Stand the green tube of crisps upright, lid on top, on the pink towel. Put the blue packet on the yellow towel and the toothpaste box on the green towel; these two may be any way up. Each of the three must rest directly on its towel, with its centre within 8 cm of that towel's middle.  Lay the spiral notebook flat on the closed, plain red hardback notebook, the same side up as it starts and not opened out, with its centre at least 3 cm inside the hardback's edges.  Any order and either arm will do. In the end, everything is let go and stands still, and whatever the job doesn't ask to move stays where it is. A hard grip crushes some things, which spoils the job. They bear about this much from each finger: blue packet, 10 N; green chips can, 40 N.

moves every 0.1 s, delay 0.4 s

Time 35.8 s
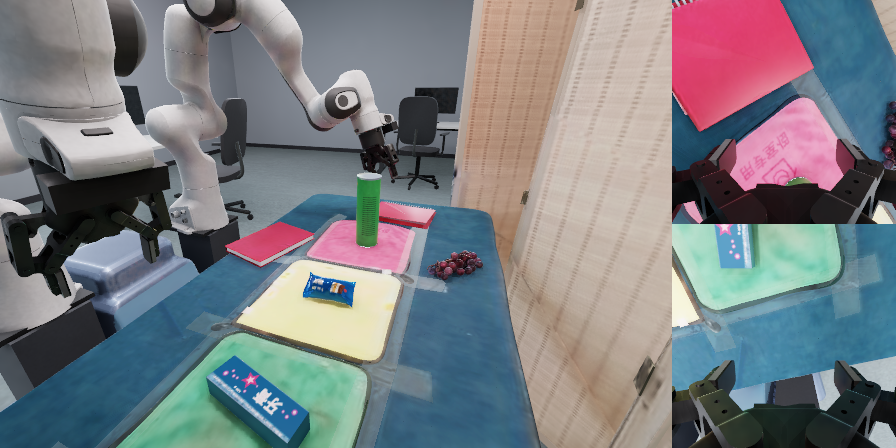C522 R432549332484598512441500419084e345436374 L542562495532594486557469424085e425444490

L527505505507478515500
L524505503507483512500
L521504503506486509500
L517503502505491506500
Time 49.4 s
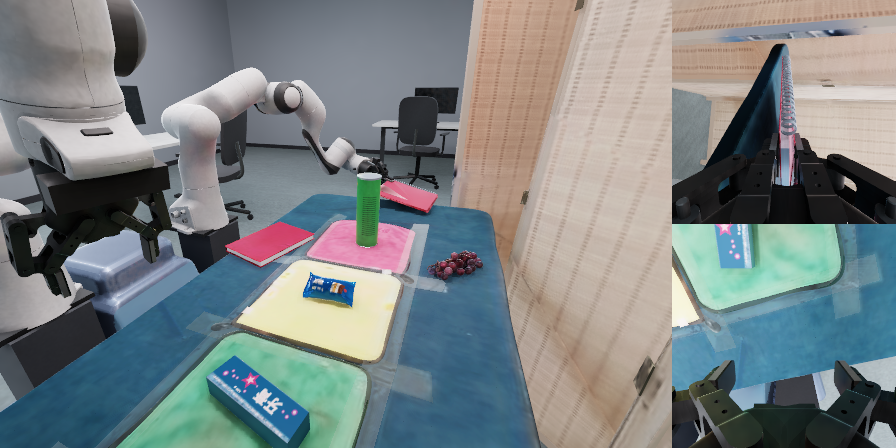C522 R432549332484598512441500419084e345436374 L560585573566521428514402484010e446501554

L499500500
L499502502
L500501503
L501500504
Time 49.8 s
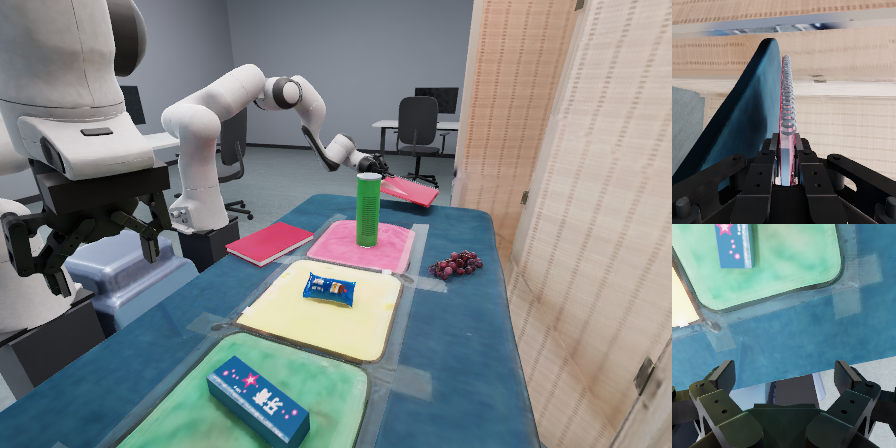C522 R432549332484598512441500419084e345436374 L560580571565519427513402486010e446497553

L502499503
L503500502
L503501501
L503501500
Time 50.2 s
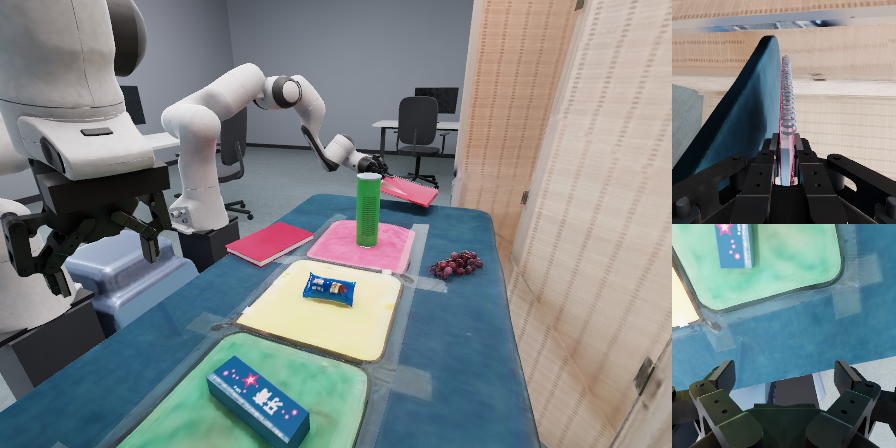C522 R432549332484598512441500419084e345436374 L559580570565519427513402487010e445497553

L502502501
L502502501
L501502501
L501502501
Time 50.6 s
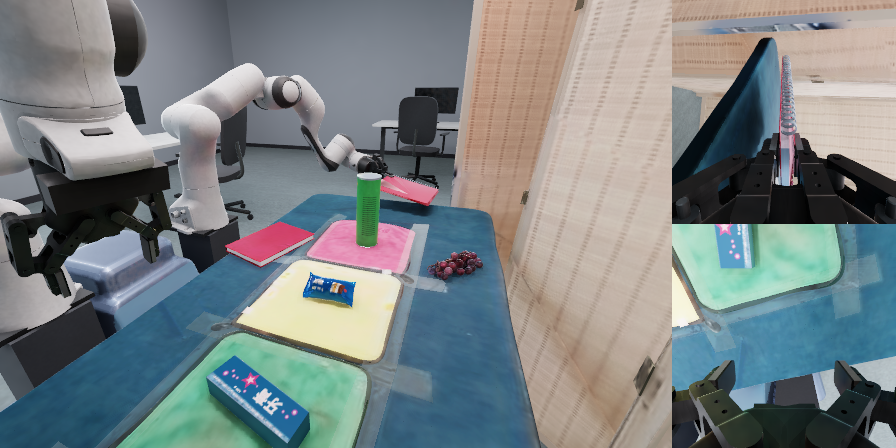C522 R432549332484598512441500419084e345436374 L560579571566518427513402488010e445497553

L501502501
L501501501
hold
hold
hold
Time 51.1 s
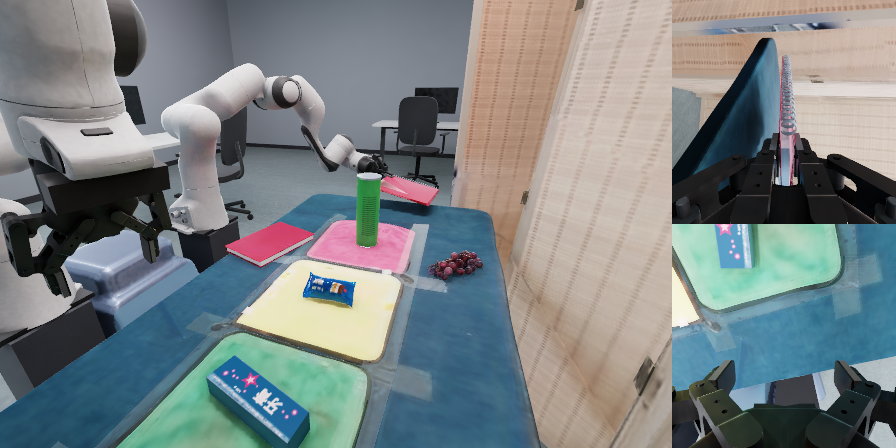C522 R432549332484598512441500419084e345436374 L560579571566517427512402487010e445497553

hold
hold
L488499494500504501490
L477498488500507501490
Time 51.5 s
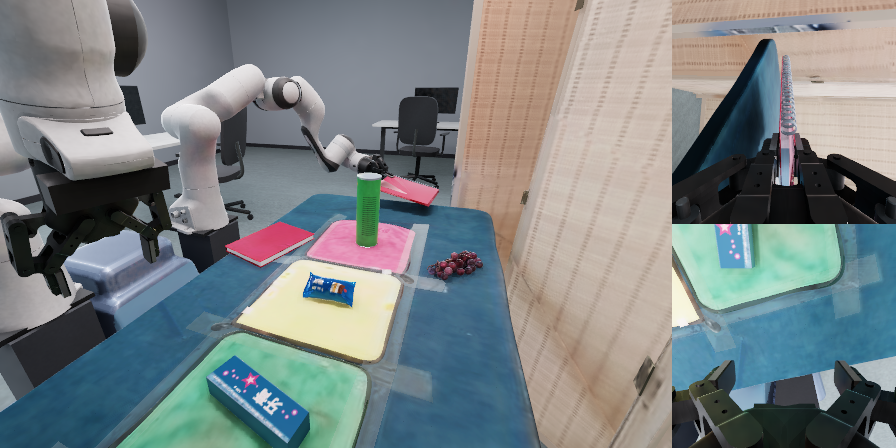C522 R432549332484598512441500419084e345436374 L560580571566517427512402487010e445498554

L457497479501512502490
L439497472502516503490
L424494464503519504490
L416490460503520504490
L413487455503521505490
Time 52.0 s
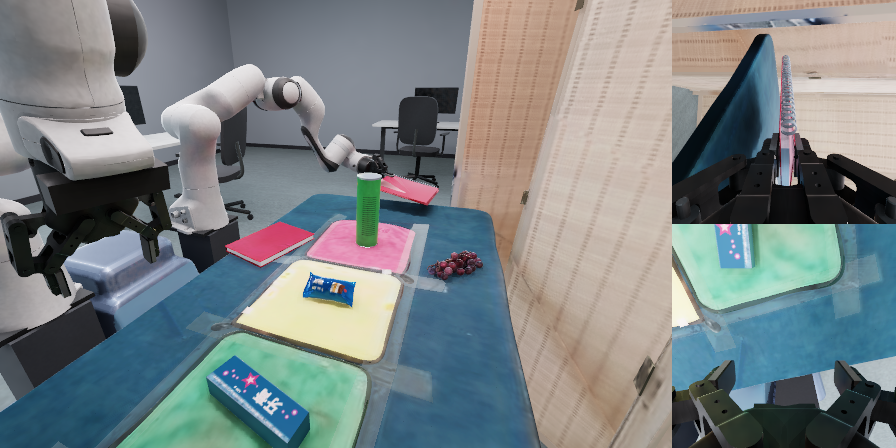C522 R432549332484598512441500419084e345436374 L558579569564516425510401488010e445497554

L412485452503522505490
L413486448503523505490
L414486446504524505490
L416488444504521504490
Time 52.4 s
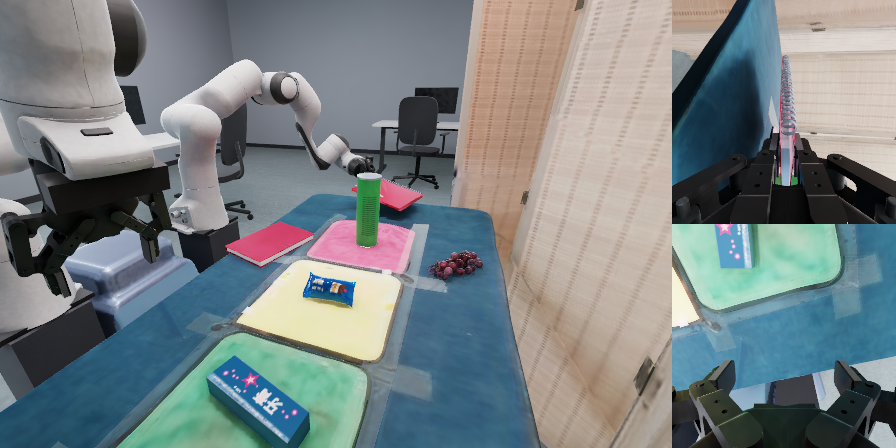C522 R432549332484598512441500419084e345436374 L541580561548517414508401486010e443492554

L417489442504519504490
L419490438504516504490
L420490435504515504490
L423490432504514503490
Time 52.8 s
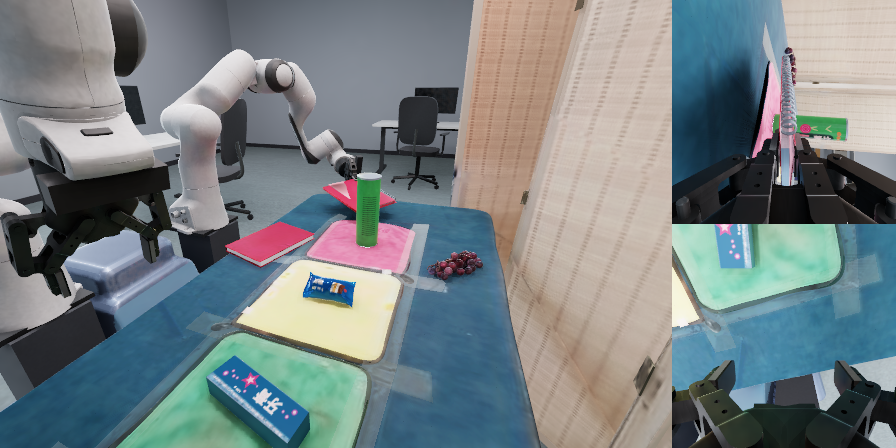C522 R432549332484598512441500419084e345436374 L519577548527518405507402483010e440482551

L425492430505514503490
L428494428506514503490
L430495427507515502490
L433496429507515502490
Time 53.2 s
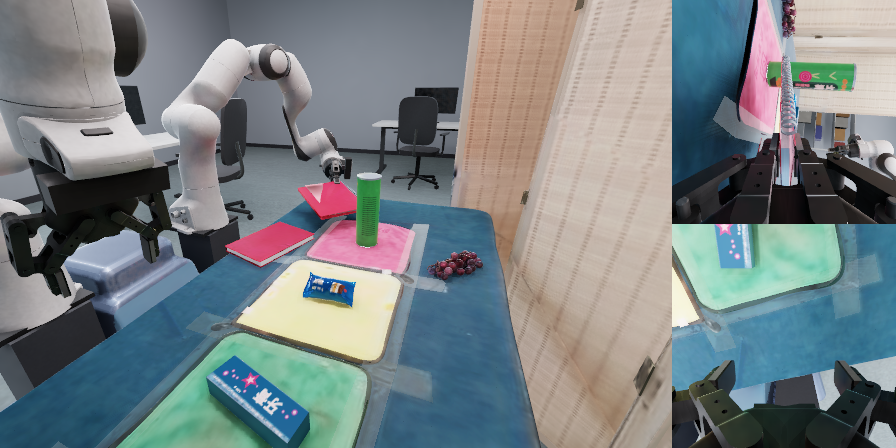C522 R432549332484598512441500419084e345436374 L500576531511518402506402483010e437472545

L436496431507515502490
L443502442507513501490
L450507452507512501490
L461515468506509500490
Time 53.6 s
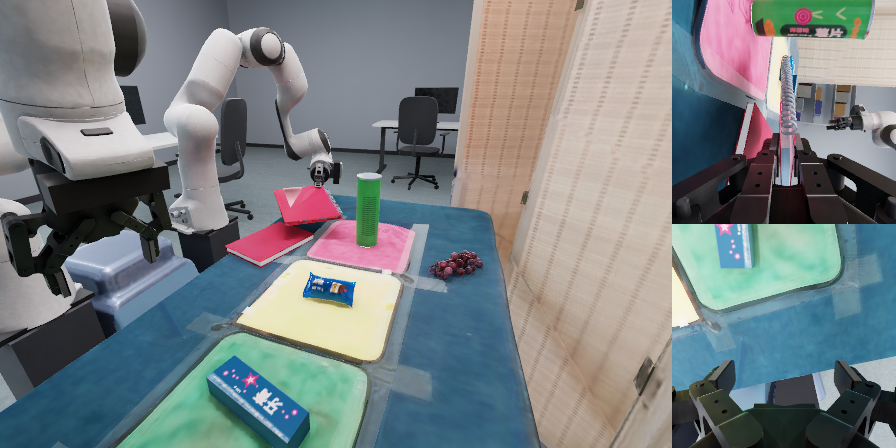C522 R432549332484598512441500419084e345436374 L483574512497517402505402483010e435463537

L469520480506506500490
L477521491505504500490
L483521496504503500490
L486518499503503500490
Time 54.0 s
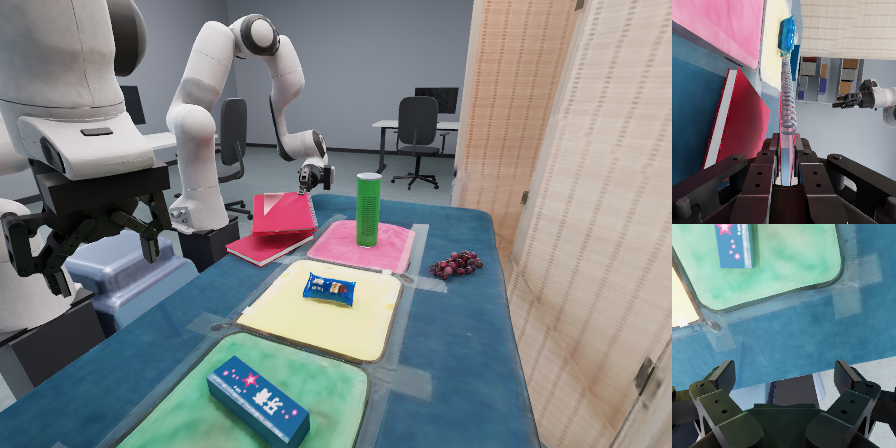C522 R432549332484598512441500419084e345436374 L471575494486519403505402481010e434457529

L488517499503503500490
L489513499503503500490
L491510500503503500490
L492507500503503501490
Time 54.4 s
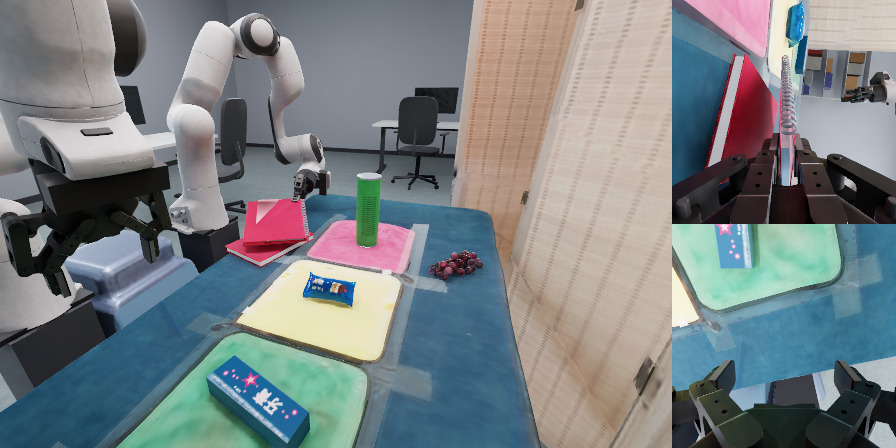C522 R432549332484598512441500419084e345436374 L467580491484521403504402478010e435457528

L492505500503503501490
L492505500503503501490
L492505500503503501490
L492504500502503501490
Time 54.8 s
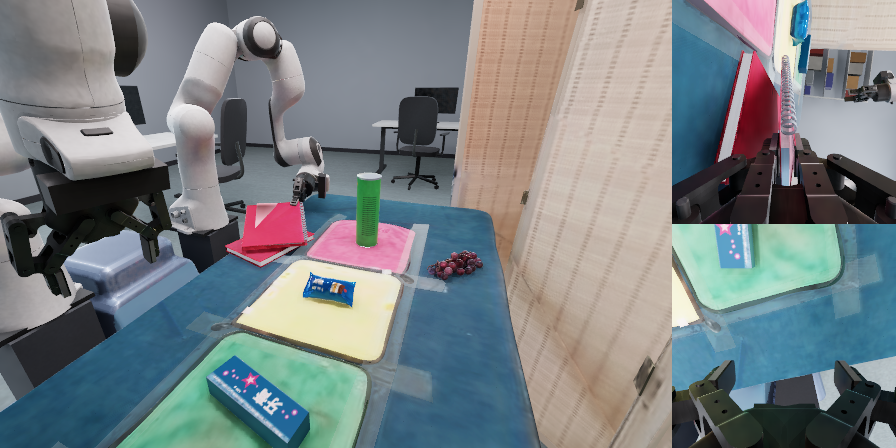C522 R432549332484598512441500419084e345436374 L466582491484521403504402478010e436458529

L493503499
L494502499
L496501500
L497500500
hold
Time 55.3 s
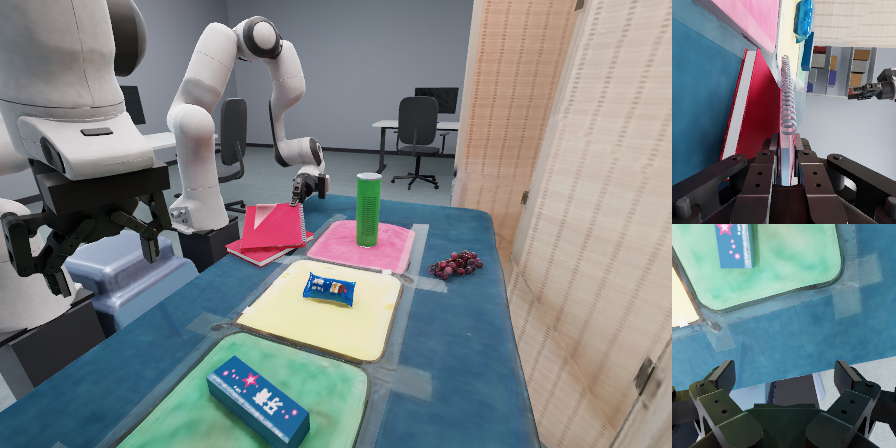C522 R432549332484598512441500419084e345436374 L465583491483522404503403477010e436459529

hold
hold
hold
hold
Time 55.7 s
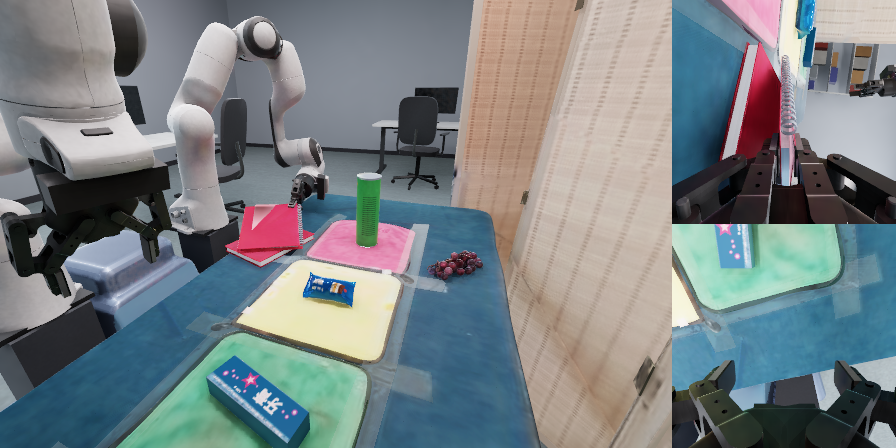C522 R432549332484598512441500419084e345436374 L464584490481523404503403476010e436459529

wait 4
L501499500501499500520
L501499500501500500520
L501499500501500500520
L501498500500500500511
hold
hold
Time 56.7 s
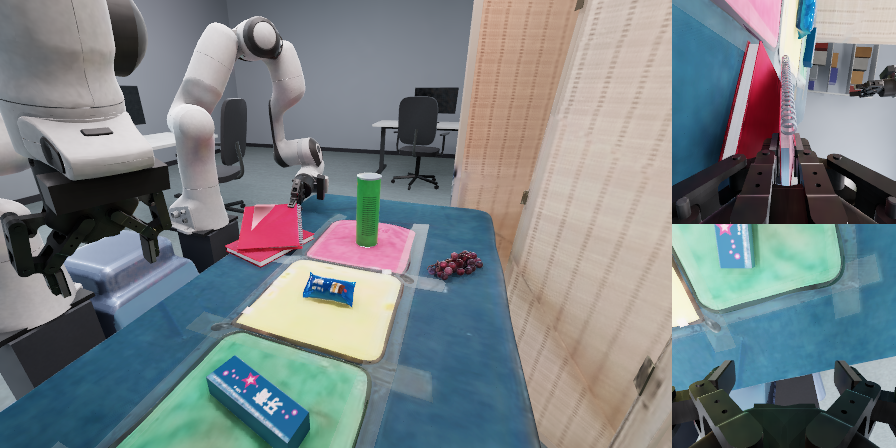C522 R432549332484598512441500419084e345436374 L464584491481523404504403476015e436459529

hold
hold
hold
hold
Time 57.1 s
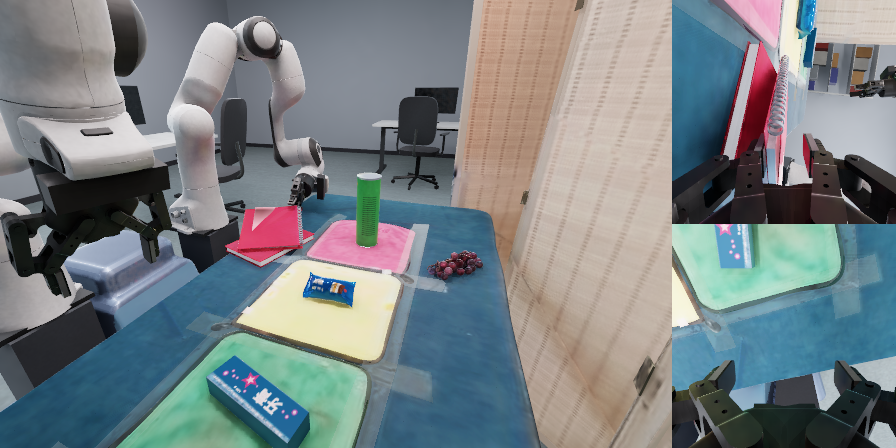C522 R432549332484598512441500419084e345436374 L464584491481523404504403476030e436458528

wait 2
L500503499502500498500
L499506499505500497500
L499511498509500495511
L499516498512501492511
L499516497513501491514
L500516497513501490506
L500513496511500491508
L501511496509500492500
L502508501506499493500
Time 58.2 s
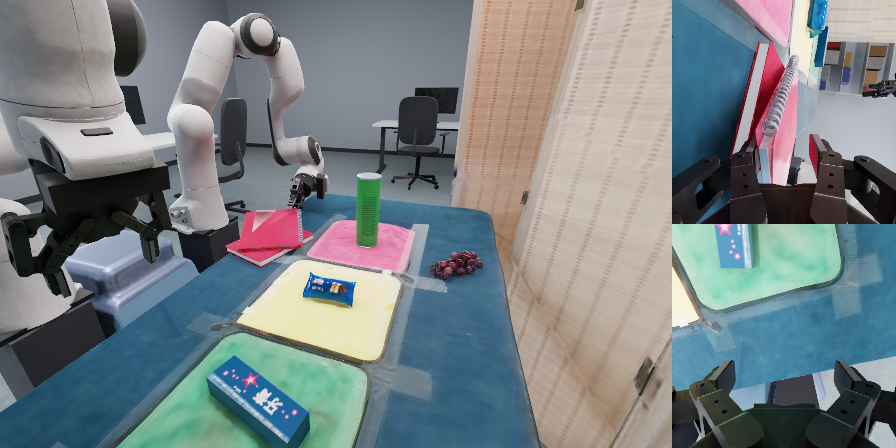C522 R432549332484598512441500419084e345436374 L464586491481531407501405469041e435456526

L503506505504499495500
L505505512502499496500
L506504517501499496500
L507504524501500496500
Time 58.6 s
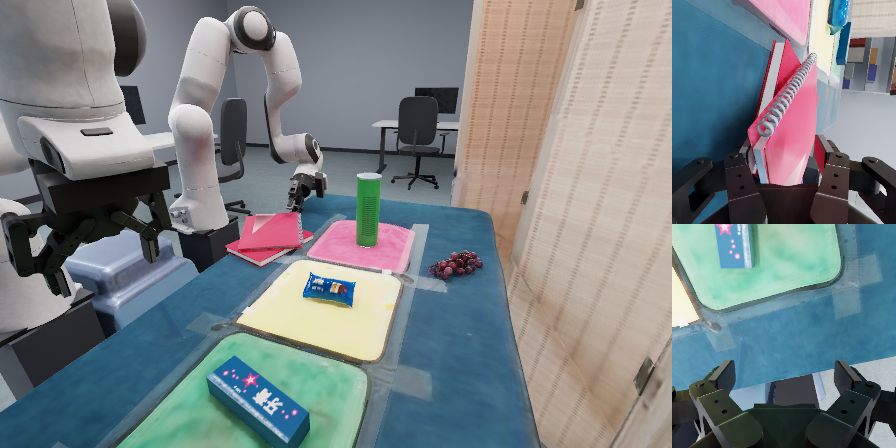C522 R432549332484598512441500419084e345436374 L463589490482541411496409459049e433453523

L508502528500500496500
L508484533500501497500
L508466537499501497500
L508456536
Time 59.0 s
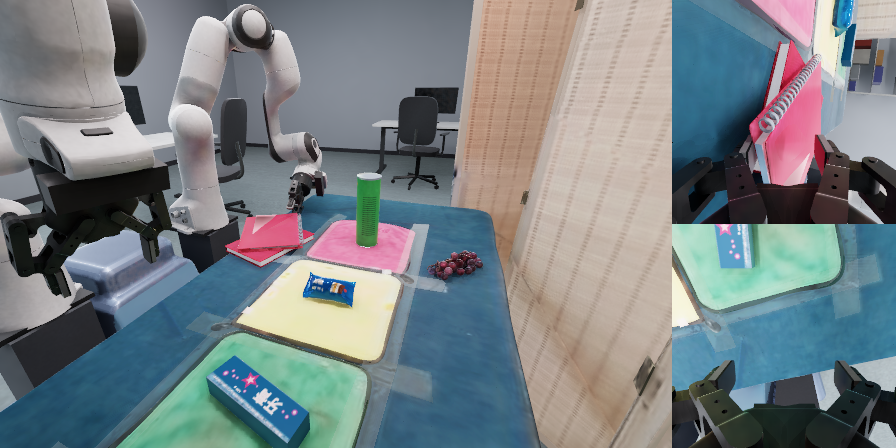C522 R432549332484598512441500419084e345436374 L463590493483543411495410457049e432453522

L507452534
L505457527
L503465522
L501480514
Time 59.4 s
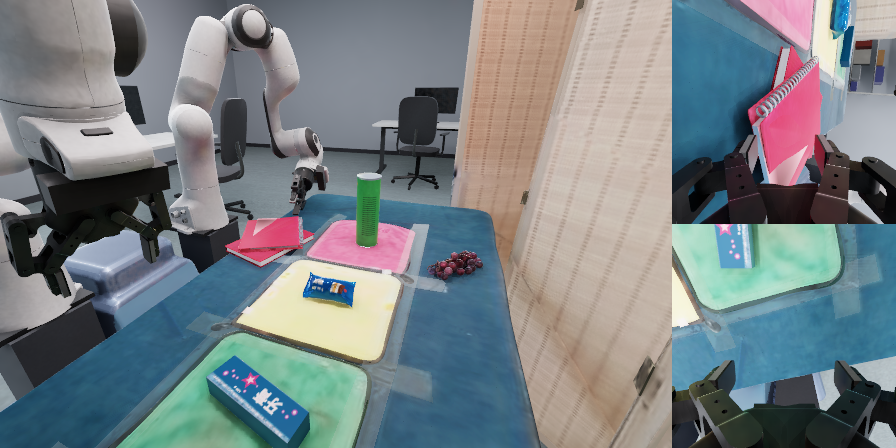C522 R432549332484598512441500419084e345436374 L465585500484544412493410457049e430451523

L500492509
L499500506
L499503505
L499504505
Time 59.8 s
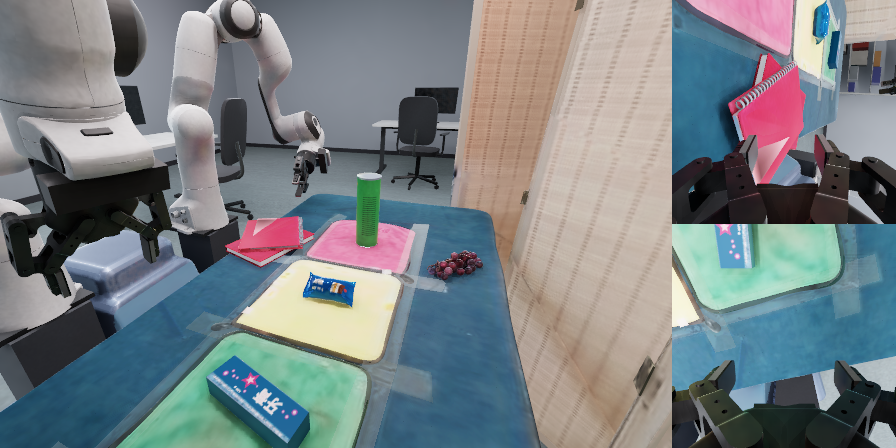C522 R432549332484598512441500419084e345436374 L467572508485544412492410457049e422447521

L500504505
L501503504
L502503503
L502502501
